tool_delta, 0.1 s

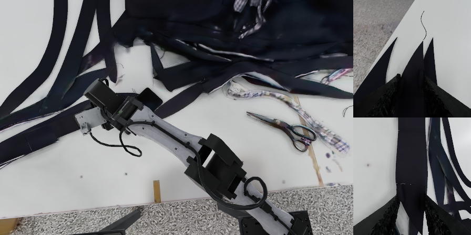R -250 714 240, -58 77 25, -36 -52 77, 46. L -898 709 -42, -69 72 -10, -39 -26 88, 45. Camera 750, 0 96 29, 100 -1 0

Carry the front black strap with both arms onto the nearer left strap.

R501501497500500499513 L501500498501499500513
